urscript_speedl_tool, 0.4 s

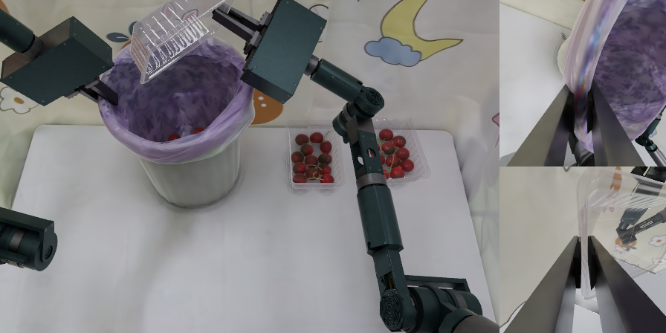R -42 531 582, -87 -38 32, -40 17 -90, 6. L -250 665 518, 47 88 8, 87 -48 15, 8. Camera 942, 0 87 50, 100 0 0

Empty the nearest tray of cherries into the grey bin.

speedl(in_tool([-0.035, 0.122, -0.112, -0.90, 0.56, -0.02]), a=5) # right
rq_move(244) # right
speedl(in_tool([0.000, 0.000, 0.000, 0.00, 0.00, 0.00]), a=5) # left
rq_move(245) # left
